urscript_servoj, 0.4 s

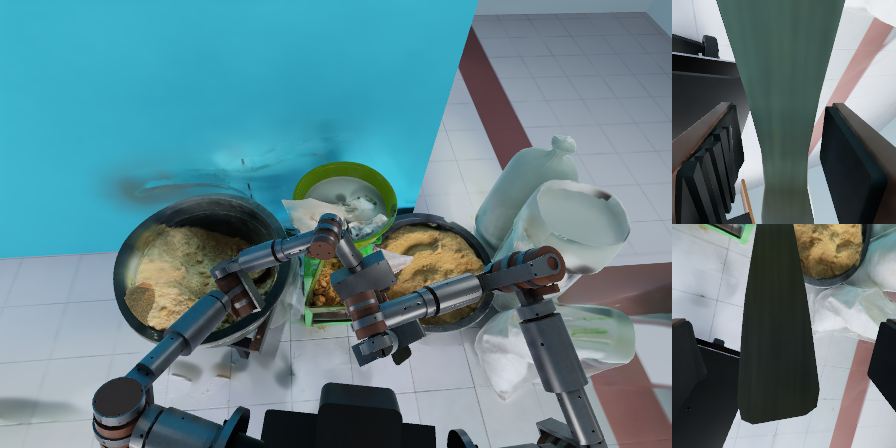R joints 22 100 17 -90 97 123 86, 247 -97 806, 36 -24 -90, 38 -84 38, 72. L joints -156 -97 143 -85 -75 92 -110, 357 -65 747, -28 -50 -82, 37 -85 39, 33. Camera -90 40 1741, 57 3 -82, 9 -100 3
servoj([0.3778, 1.7514, 0.2997, -1.5780, 1.6897, 2.1471, 1.4970]) # right
rq_move(0) # right
servoj([-2.7217, -1.7001, 2.4876, -1.4865, -1.3090, 1.6061, -1.9153]) # left
rq_move(139) # left

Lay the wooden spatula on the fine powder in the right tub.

rq_move(3) # right
servoj([-2.7372, -1.6987, 2.4713, -1.4801, -1.3221, 1.6220, -1.9163]) # left
rq_move(177) # left
